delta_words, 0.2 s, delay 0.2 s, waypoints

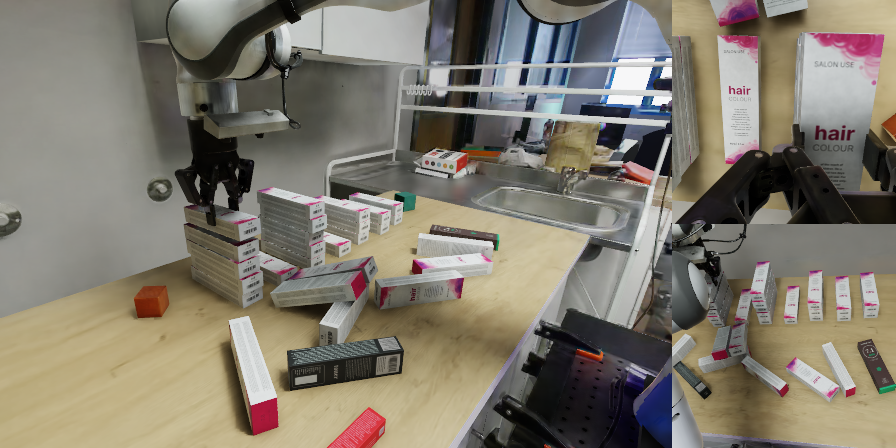R -195 214 598, 3 100 -1, -62 1 -78, 44. Camera 365, 1 35 94, 100 -2 0

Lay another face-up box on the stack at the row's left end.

R left 5 down 10 away 2 tipaway 1 tipleft 1 open 21
